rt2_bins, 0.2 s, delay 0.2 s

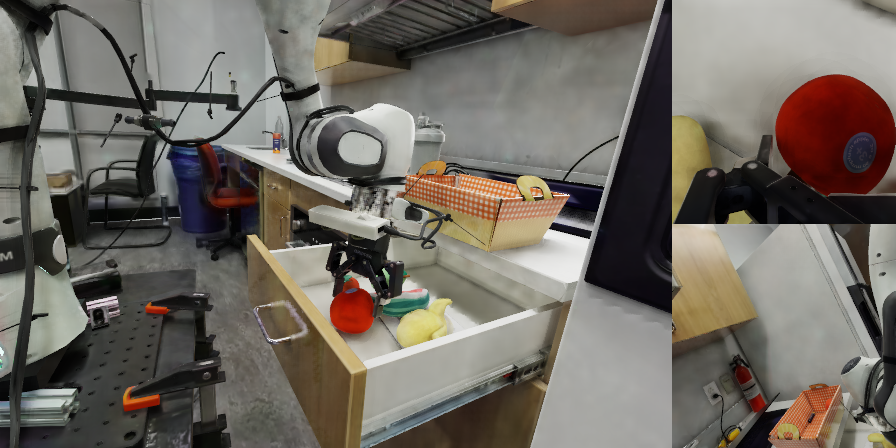R 466 3 83, -16 -7 -98, -44 90 0, 89. Camera 220 -471 388, 37 89 -27, 93 -37 5

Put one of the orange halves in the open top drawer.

0 128 128 135 128 128 128 1
